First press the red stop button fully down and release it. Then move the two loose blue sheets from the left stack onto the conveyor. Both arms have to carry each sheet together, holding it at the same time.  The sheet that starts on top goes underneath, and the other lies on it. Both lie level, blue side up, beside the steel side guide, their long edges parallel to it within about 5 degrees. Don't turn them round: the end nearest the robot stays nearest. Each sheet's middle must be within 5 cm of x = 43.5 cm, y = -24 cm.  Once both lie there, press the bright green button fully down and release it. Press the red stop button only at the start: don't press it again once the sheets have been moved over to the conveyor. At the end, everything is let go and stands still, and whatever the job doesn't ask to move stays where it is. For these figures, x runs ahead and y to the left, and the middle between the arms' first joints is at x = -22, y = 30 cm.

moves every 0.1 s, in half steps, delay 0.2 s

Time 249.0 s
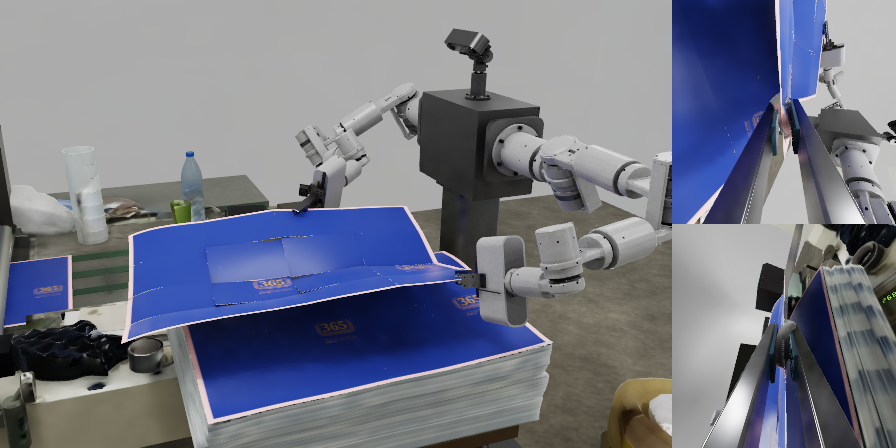C519 R476639658446518418488595529009e494638786 L563643573466535587496407536010e647598537

R484500507 L488500508
R480498510502498500492e486476522 L481500513
R473498513e483472525 L477500516
R473496513 L477500516502498502492
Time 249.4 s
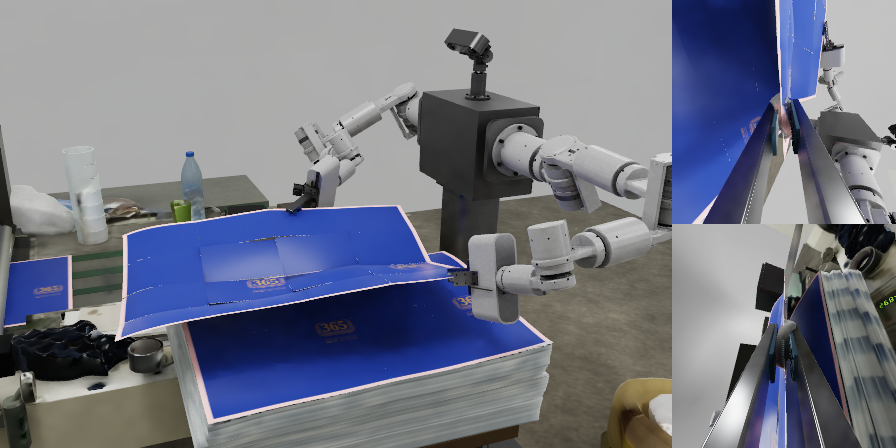C519 R473639659446518418488595529009e493637789 L560643575465535587495407536010e646599537

R475500511 L477498514
R473500511 L477498514
R473498511500498502492 L477500516
R473498513e489476524 L477500516
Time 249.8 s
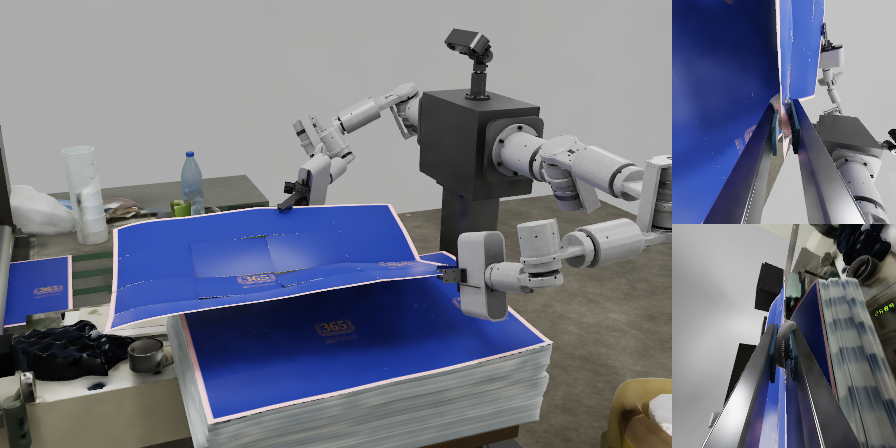C519 R466638662447519417487595530009e490632794 L555642579464534587496407535010e644600536

R486500508e491480513 L486498508
R484498507 L486498508
R478500510 L481500513e494516499
R473498513 L477500516500498500492e494518499
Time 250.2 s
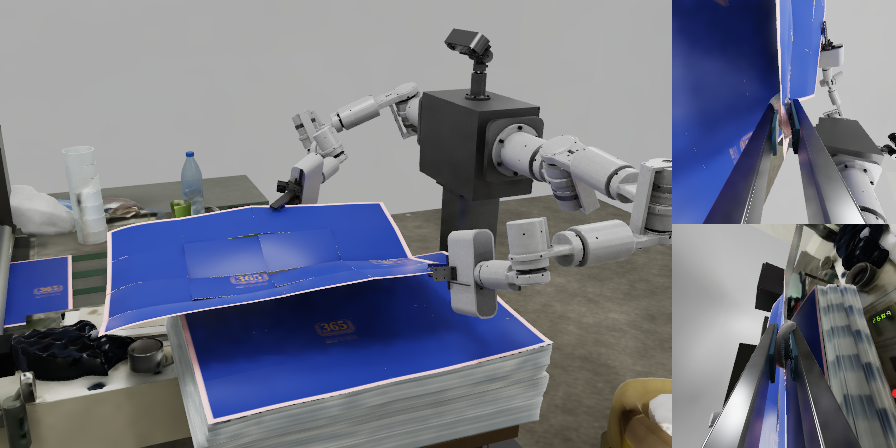C519 R462638664447518417486594530009e488629797 L551642581464534587495406535010e642601536

R473498513500498500492 L481506515
R473500513 L479502514
R473500513 L477498514
R475498511 L477498516500498502492
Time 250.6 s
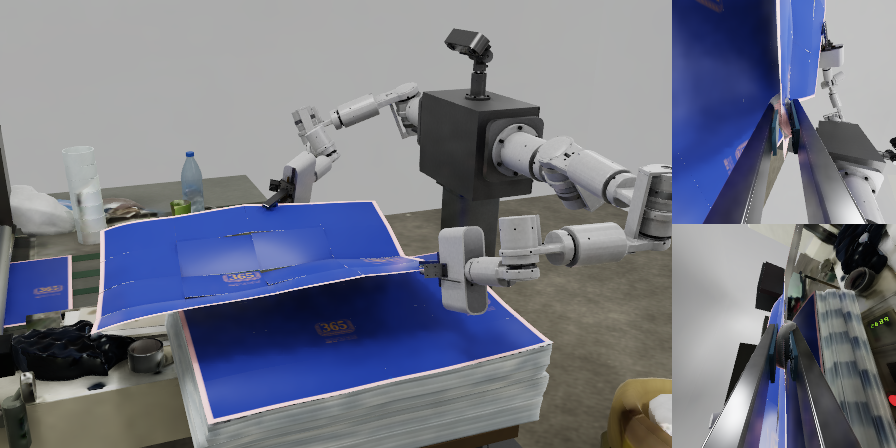C519 R457638666448518416486595529009e487627801 L546642584463535586495407535010e640604535

R475498511500498500492 L477500516
R475498511 L477500514
R473498513 L477500514
R475500511 L479498514
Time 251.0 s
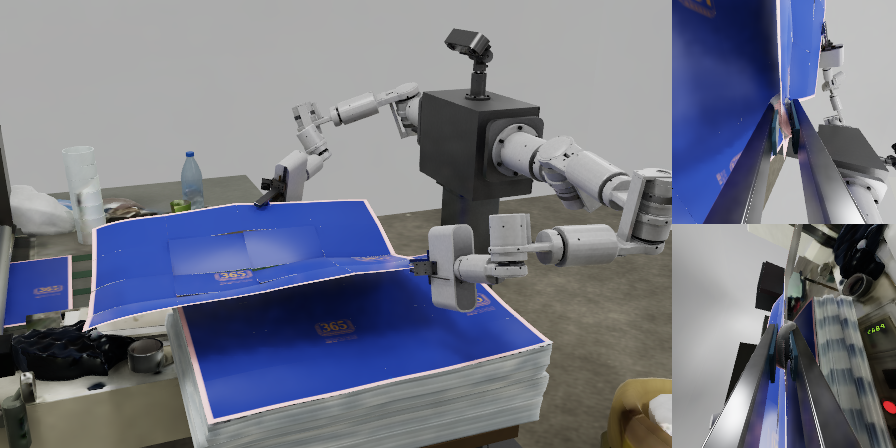C519 R452638668449518416486595529009e486624804 L542642587462534586495407535010e637605535

R475500511502498500492 L477498516500498500492
R475498511e495476513 L477500516
R473496511 L477500516
R473500511 L477498514
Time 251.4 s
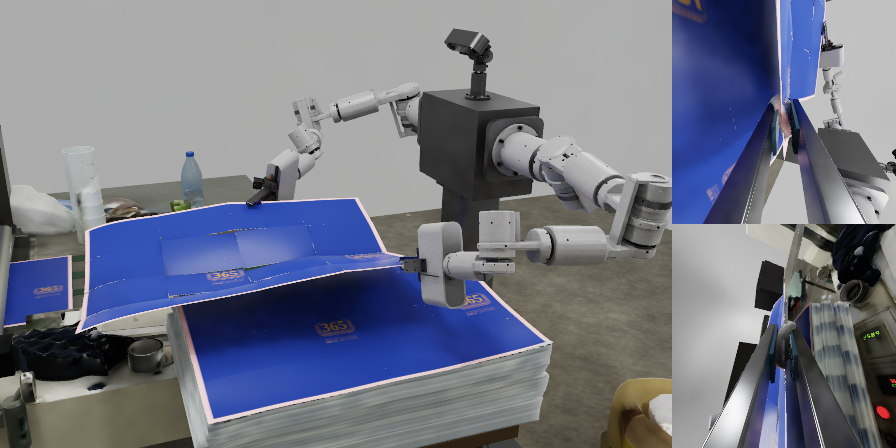C519 R446638671450519416486594530009e485621808 L537642591462534586494406535010e634607535

R475500511 L477498514500498502492
R477498512 L479500514
R475498513500498502492 L478500516
R473498513 L477498516
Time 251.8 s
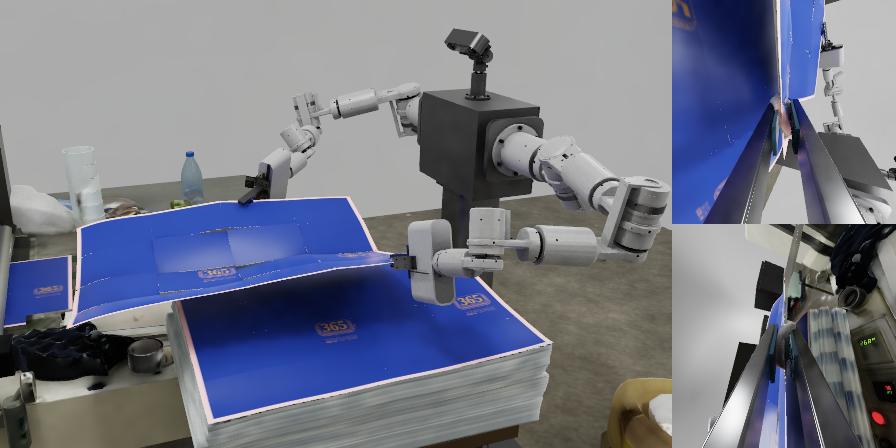C519 R441638673450519416486594530009e485618810 L532642593461534585494406535010e631609535

R473498513 L477498516
R475498511 L477500516e483520503
R475498511 L477500516502498502492e483522503
R475498511502498500492e497470506 L478502516
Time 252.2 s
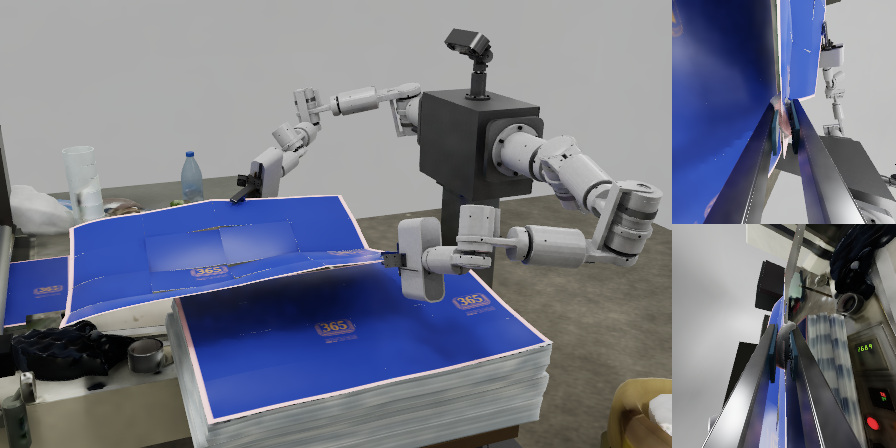C519 R435637676450519415485594530009e484614812 L527642597460534585494406535009e627611535

R473498513e497468506 L477500514
R484496507 L484498509
R486498509 L486498511
R479500512 L482500517
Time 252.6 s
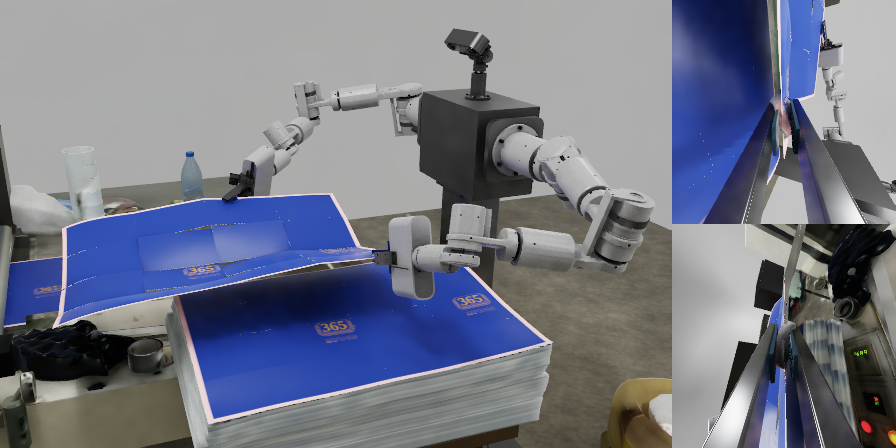C519 R430637679451520415484594530009e483609813 L523642601460533585495406534009e623614536

R475500515 L478500518
R477498516500498500492 L478500518
R477498516 L478500518500498500492
R477498514502498502492 L478498518
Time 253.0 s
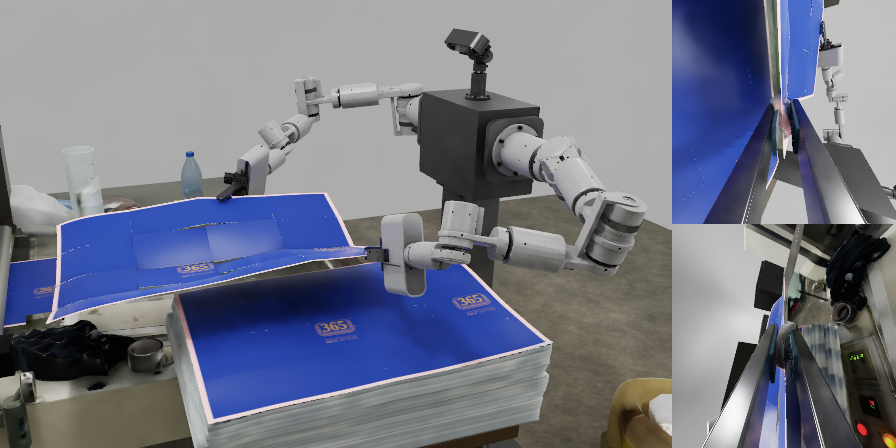C519 R426638681451520415484594531009e483605814 L519642604460533585495406534009e619616536

R477498514 L478498518
R481498513 L481500515
R485500515 L482500517
R482500519502500500492 L484500521
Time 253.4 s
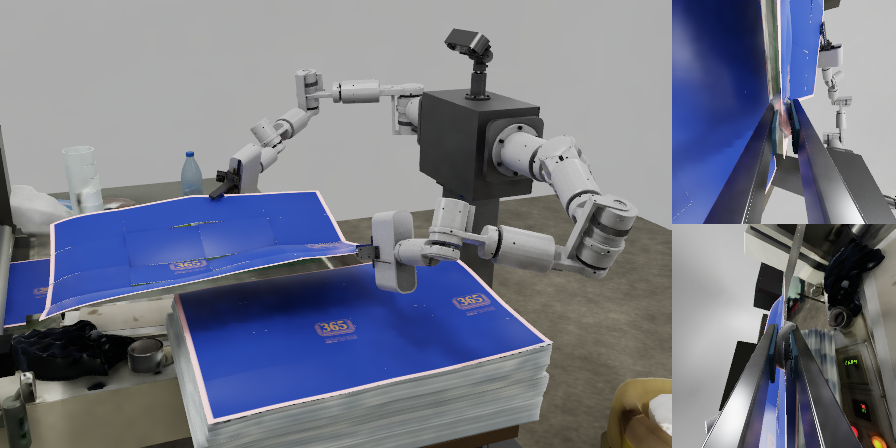C519 R420637685452520415483593531009e483599815 L514642607459533585494406534009e615617537

R482498521 L483500523e482518507
R482496519502500500492 L481500523e482518509
R484500519 L484502521498500502492
R488500520504500503492 L488500522
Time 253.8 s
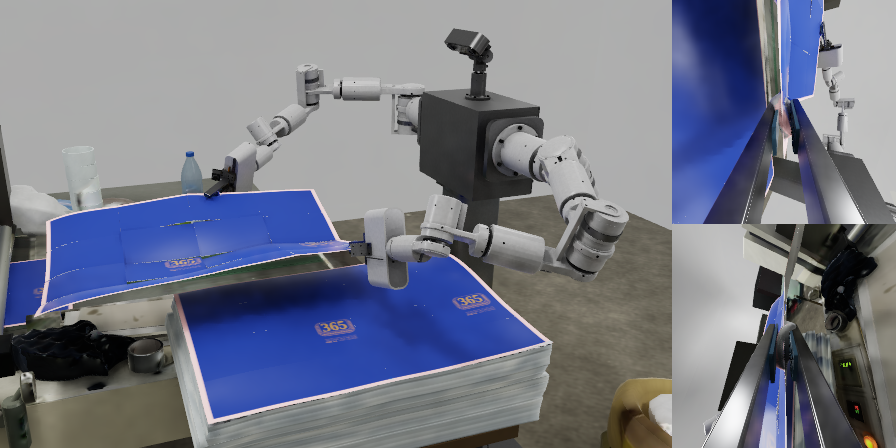C519 R417638689452521415483593532009e483595815 L510642611459533585494406534009e612619538

R489500524 L489500524
R489500526504500501492 L487500526
R489500526 L487500526498500500492
R491500525504500503492 L487502526
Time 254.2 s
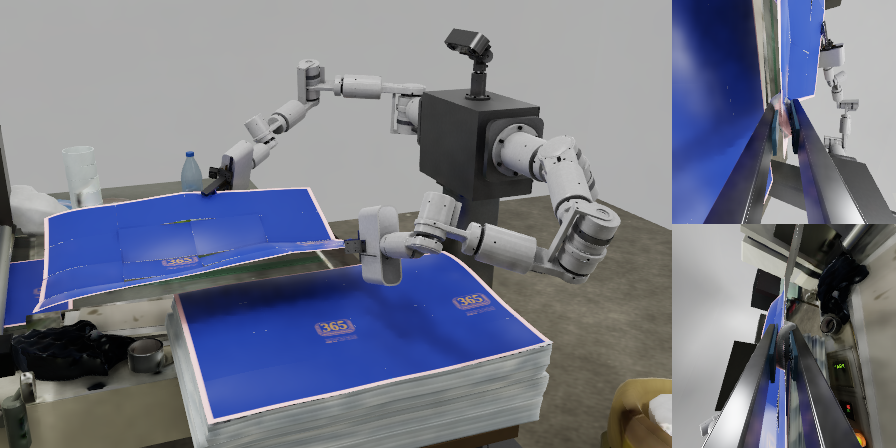C519 R415638693452522415482592534009e484592816 L508642616459534584494406535009e609621539

R491502525 L489502524e484516509
R489500524504500501492 L489500524e484516509
R491500525 L491502525498500500492
R493498527504502503492e505492517 L491502525
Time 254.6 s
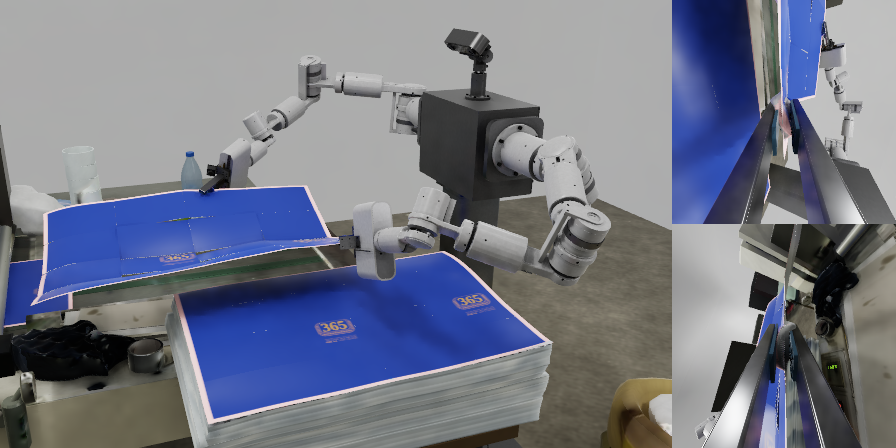C519 R412638698451523416482592536009e484589818 L505642621459535584494407535009e605622541

R495502527 L491500527
R492502529504502503492 L491500527498502500492
R492502529504500501492 L491502527
R492502529504500501492 L491500527
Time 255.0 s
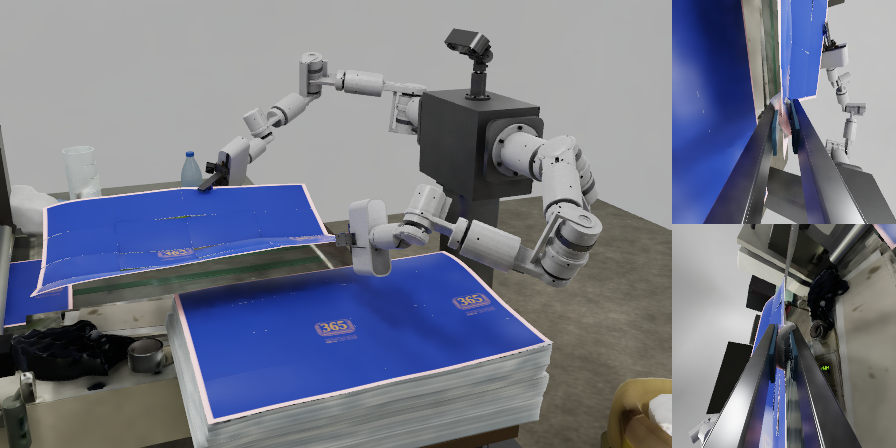C519 R410638705450525417482590539009e485586822 L503643627459536584493407536009e602623543

R493500527504500503492 L493500527
R493500527504502501492 L493500527498500502492
R497500518 L495502517e488514510
R497500518502500502492 L493500515e486516511
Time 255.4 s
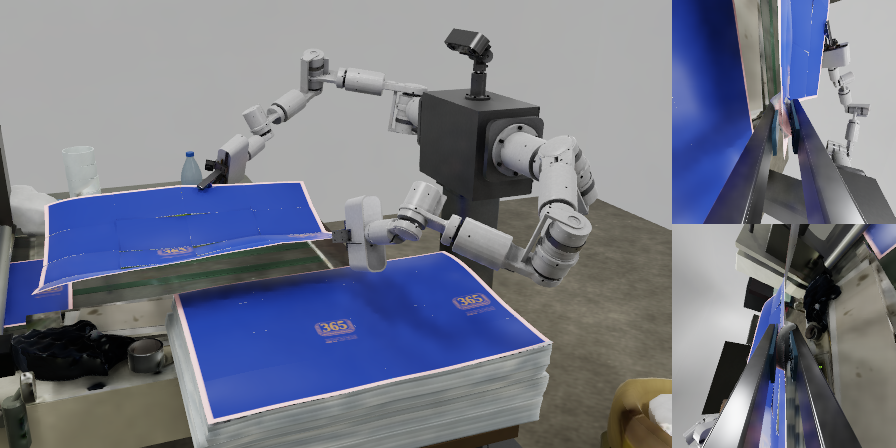C519 R409639710450527418481589541009e486584824 L502643633459537584493407537009e598624544

R495502524504500503492 L493502523498500500492
R495502527 L493502527
R493502527504502501492 L493502527
R492502529 L493500527498502500492
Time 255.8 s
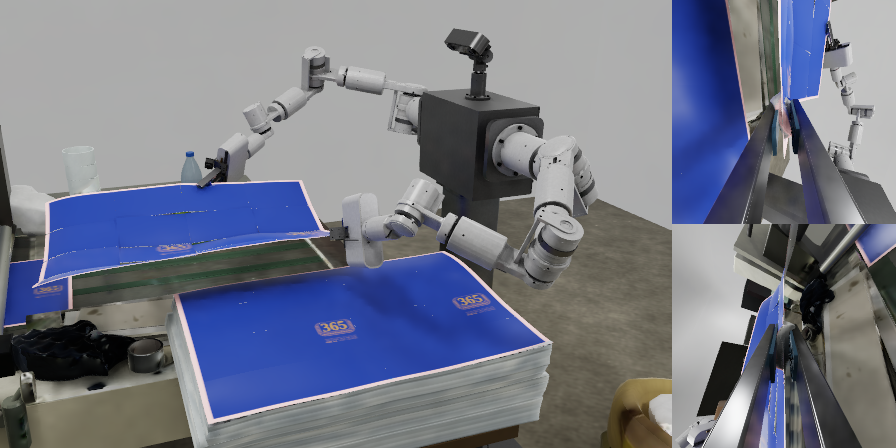C519 R408639715449528419480588543009e487582826 L500644637459538583493408538009e595626546

R495500527504500501492 L491500527
R494502529506500501492 L491500527
R495500526 L493502527
R497500516 L495502517e487514514
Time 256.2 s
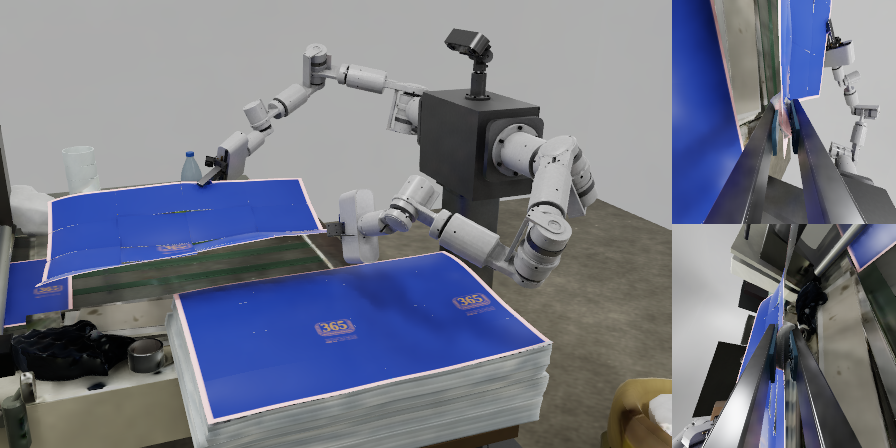C519 R407639720449530420481587545009e488580828 L499644642460539583493408539009e592627548

R497500518502502502492 L495500515498500500492e485516515
R495500524504502503492 L493502523
R492502529 L493502527498502502492
R493502527504500501492 L493502527
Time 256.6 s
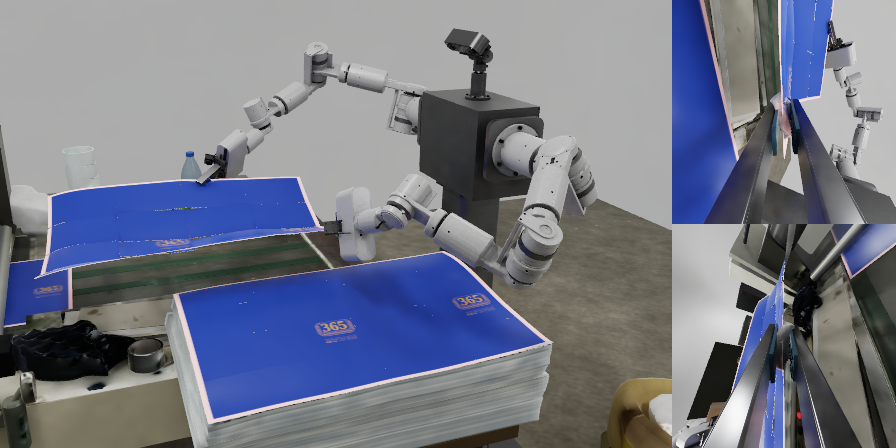C519 R405639726447531421480586548009e490578831 L497644647460539583492409540009e588629551

R495502527506500501492 L491500527
R495500527 L491500527498500500492
R495502527504502501492 L493500527
R495502527 L493500527498502502492
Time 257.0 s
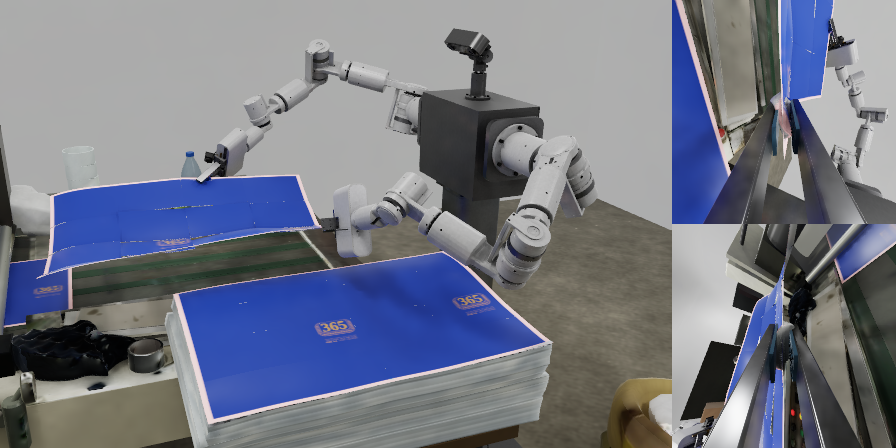C519 R405640731447533422479584550009e491576832 L496644652461540583493409540009e585630554

R497498518 L495500517e484516519
R496500520504500503492 L495500517e486518520
R493502523 L493504523
R493502527504502501492 L493502527498500500492
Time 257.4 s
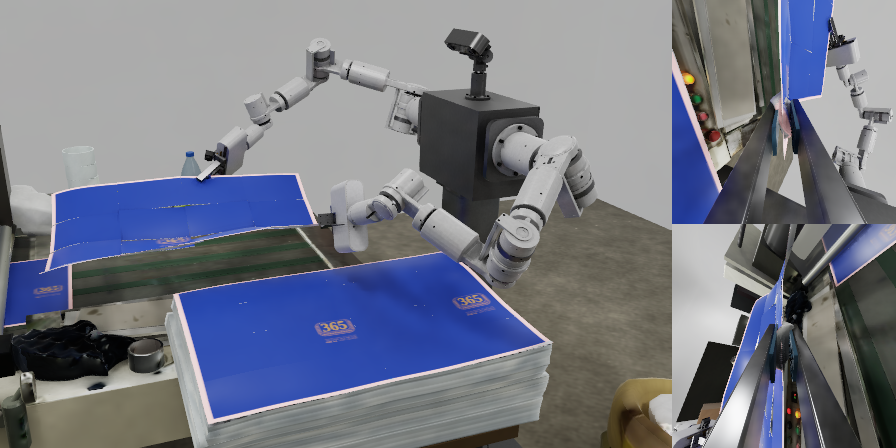C519 R404640735447535423479583551009e492575834 L495644657461541583494409542009e581631557

R494502529 L492500529
R495500527504500501492 L492500529
R494502529504500501492 L493502527498502500492
R495500527504502503492 L493502527e478512528
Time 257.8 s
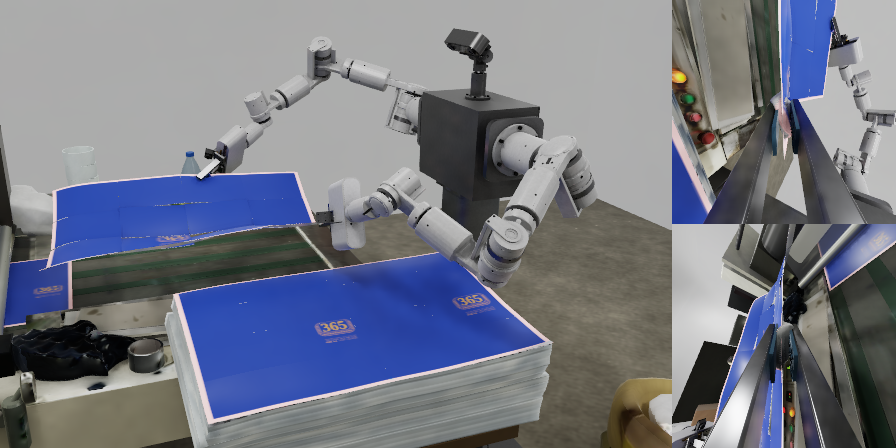C519 R403641742446536424479581554009e493574836 L493645663462542582493410542009e578633561

R495502527504502503492 L493500527e480516529
R495502517 L495500517
R497502516504500501492 L495502517498500500492
R495504524 L495504524
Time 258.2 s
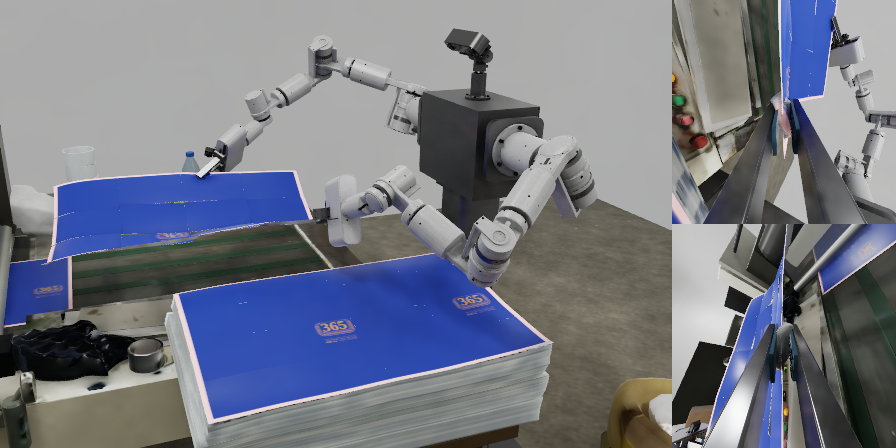C519 R402641747445537425478580556009e494573838 L492645668462542582493410543009e574634565

R497504528504500501492 L495504527498502502492
R496504530 L493504527e484514529
R495504527504502501492 L493504527e484516531
R495504527 L495504527498500500492
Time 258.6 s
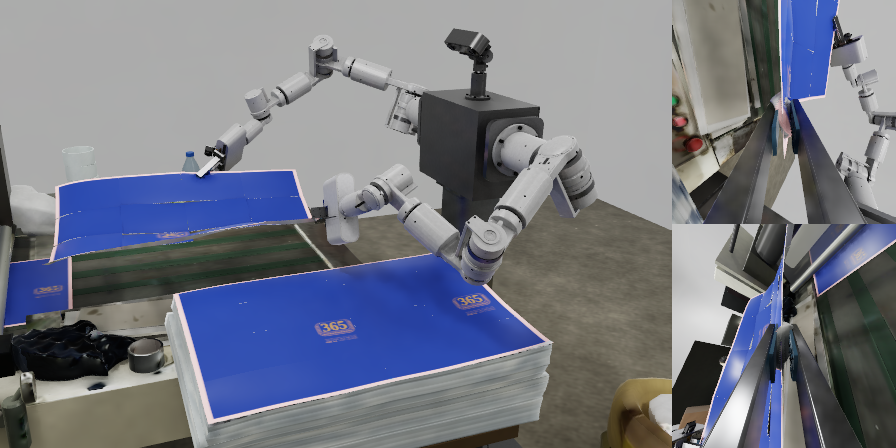C519 R401642752445539427478578558009e495572839 L490646673463543582493411544009e571635569

R495502527504500501492 L495504527
R497504528506500501492 L495506527498502500492
R499504518 L497502518
R499506516 L499502516e493514523
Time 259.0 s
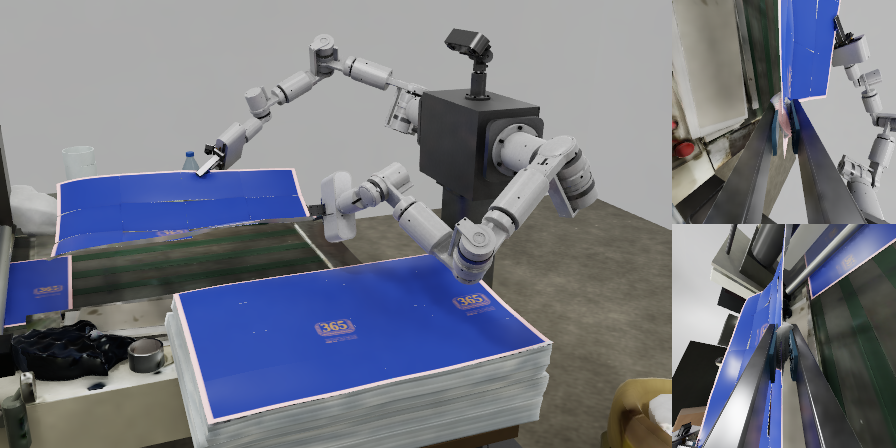C519 R400643758444541428478576561009e496571841 L489647679463544582493411545009e568637574

R500508522504502501492 L498508522e492518529
R499510526 L497510528
R499510526504500501492 L497510528498502500492
R499512526504500501492 L497510526
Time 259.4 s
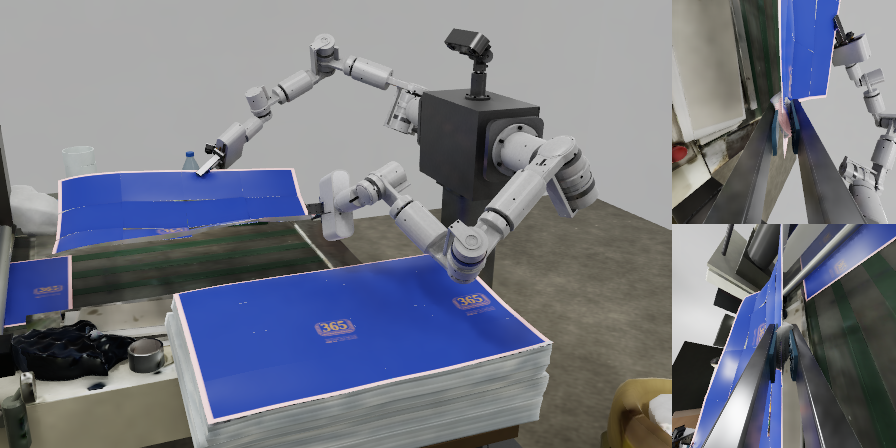C519 R399644762443542430478575563009e497571842 L488648683463545582493411546009e567639579

R499510524504502501492 L497508524
R501510525504502501492 L500510522498500500492
R503514525504500501492 L501512525
R504516523504500501492 L501514525e497518528
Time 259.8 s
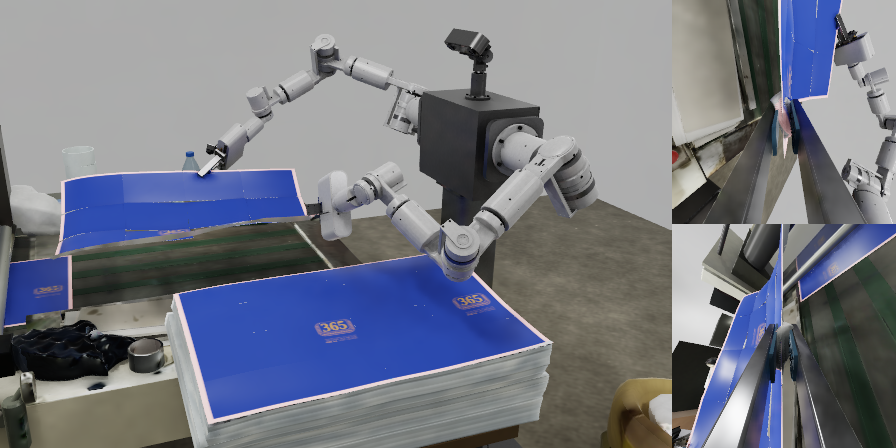C519 R399646768442544431479573565009e498571844 L488650689464546581493412547009e565640583

R501516525504502501492 L501516525500502498492e498520530
R501516525504502501492 L502516523
R503516525504500501492 L502514523
R503516525504500501492 L501514525498500500492
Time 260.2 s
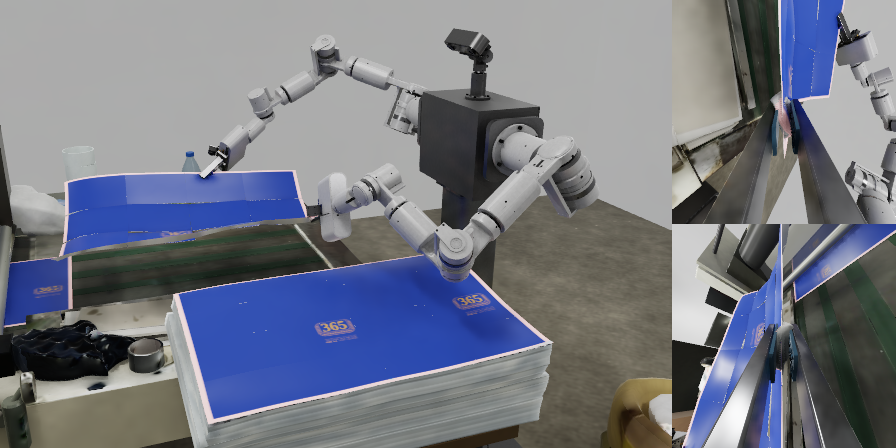C519 R400649773441545433478571567009e499572846 L488653694465546581492412547009e564642588

R504516523506502501492 L501514525
R502510513 L499508514
R502508513 L500508512
R504514519502500500492 L502514519
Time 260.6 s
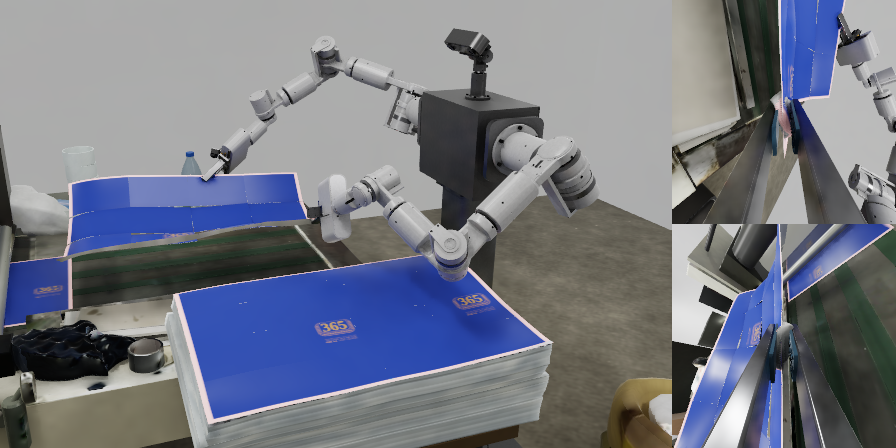C519 R400653778441548435479568570009e500573848 L488656698465547581492412548009e563644592

R504518523504500501492 L504516523498502500492
R504518523504500501492 L502516523
R506518522504500501492 L502516523
R506518522504502501492 L502516521
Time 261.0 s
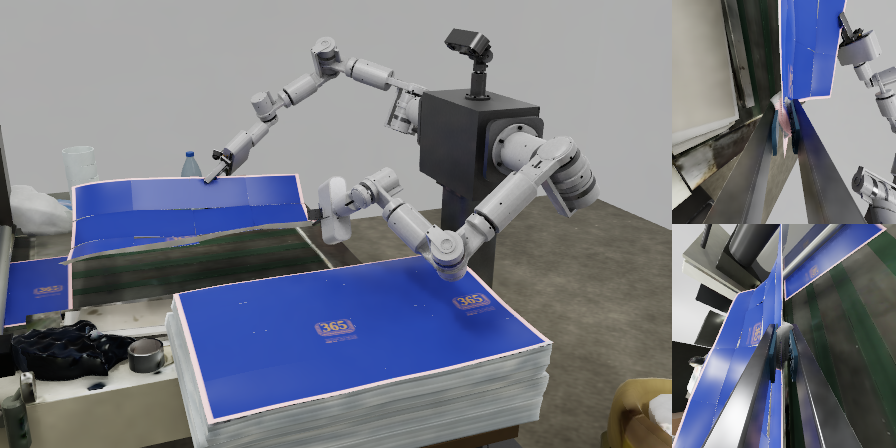C519 R401655781441549436478567571009e501574850 L489659702466548581492413548009e563645595

R504518523504502499492 L504516521498502500492
R504518523504500499492 L504516523
R504512513 L501508515
R502512513502500500492 L502510513
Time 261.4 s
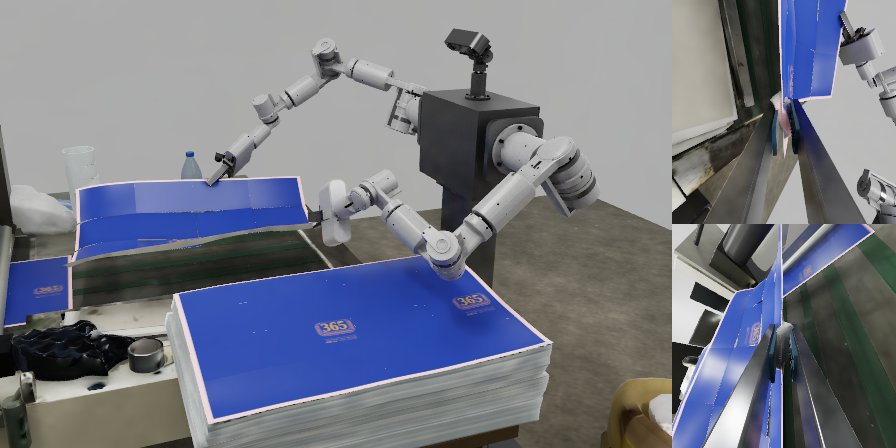C519 R402659786440550438479565573009e502575852 L489662707467549581492413549009e563646598

R505516517504502501492 L500516518
R506520522 L502518523500500498492
R504518521504500501492 L504516521
R504518521506500501492 L504516521
